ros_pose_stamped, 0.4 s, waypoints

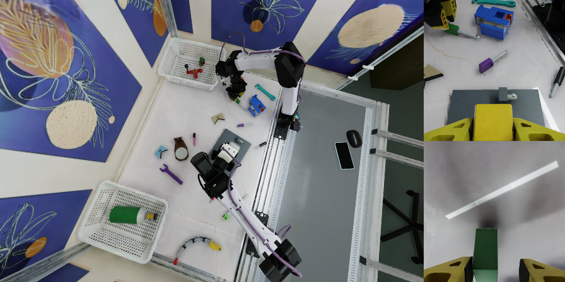R 296 -361 32, -26 14 -96, -52 -85 1, 28. L 257 -29 185, -23 -84 -49, -97 26 0, 22. Camera 293 115 847, 8 -22 -97, -95 -31 -1
right_pose: {position: {x: 0.2958, y: -0.3608, z: 0.0320}, orientation: {x: -0.951, y: 0.269, z: 0.146, w: 0.034}}
right_gripper: {position: 0.0277}
left_pose: {position: {x: 0.2567, y: -0.0286, z: 0.1847}, orientation: {x: 0.527, y: -0.684, z: 0.306, w: 0.401}}
left_gripper: {position: 0.0220}

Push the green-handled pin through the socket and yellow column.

right_pose: {position: {x: 0.2955, y: -0.3579, z: 0.0217}, orientation: {x: -0.951, y: 0.273, z: 0.141, w: 0.033}}
left_pose: {position: {x: 0.2569, y: -0.0287, z: 0.1847}, orientation: {x: 0.528, y: -0.684, z: 0.306, w: 0.401}}
left_gripper: {position: 0.0000}
